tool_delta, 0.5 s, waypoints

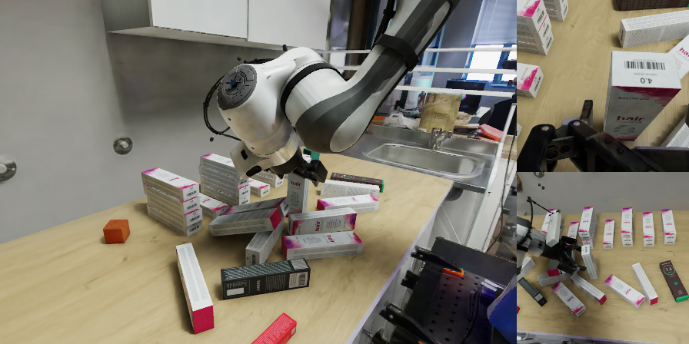R 105 252 622, 40 66 64, 86 -2 -51, 88. Camera 365, 1 35 94, 100 -2 0

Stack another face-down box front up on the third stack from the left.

R505491508501515502501
